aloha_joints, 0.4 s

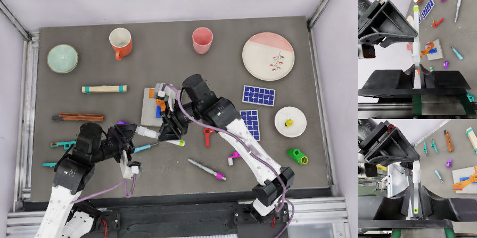R joints 36 101 109 -58 -52 -4, 246 32 315, -15 88 -46, 80 -16 -57, 31. L joints -26 62 75 -51 34 94, 258 114 321, 35 -78 -53, -52 31 -80, 12. Camera -14 -11 1441, 26 -1 -97, -5 -100 0
[-0.446, 1.087, 1.307, -0.890, 0.591, 1.642, 0.14, 0.632, 1.761, 1.907, -1.010, -0.900, -0.067, 0.36]

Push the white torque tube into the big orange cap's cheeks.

[-0.446, 1.087, 1.307, -0.890, 0.591, 1.642, 0.00, 0.583, 1.757, 1.957, -1.136, -0.933, -0.141, 0.37]
